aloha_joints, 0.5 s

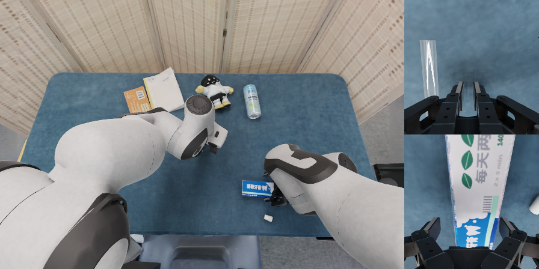R joints 23 7 -24 -154 52 150 -4, 379 -234 45, 0 34 -94, -100 1 0, 78. L joints -13 29 -10 -122 9 150 37, 525 14 34, 0 -1 -100, -93 37 -1, 14. Camera 217 -11 868, 40 3 -92, 6 -100 0
[-0.233, 0.500, -0.175, -2.123, 0.159, 2.616, 0.639, 0.16, 0.395, 0.131, -0.414, -2.693, 0.910, 2.620, -0.072, 0.92]

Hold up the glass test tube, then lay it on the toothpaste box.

[-0.220, 0.553, -0.176, -1.928, 0.146, 2.464, 0.678, 0.52, 0.375, 0.113, -0.334, -2.761, 1.424, 2.761, -0.579, 0.92]
